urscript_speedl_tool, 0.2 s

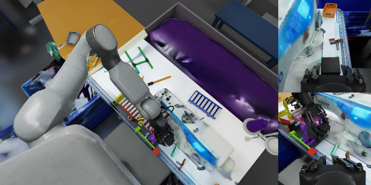R 160 962 -72, 5 66 75, 100 0 -7, 18. L 162 1011 88, 44 78 -45, -71 0 -70, 58. Camera 1086, 0 94 34, 100 0 0

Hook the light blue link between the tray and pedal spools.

speedl(in_tool([0.000, 0.000, 0.000, 0.00, 0.00, 0.00]), a=5) # right
rq_move(201) # right
speedl(in_tool([0.004, 0.002, 0.001, 0.00, 0.00, 0.00]), a=5) # left
rq_move(86) # left
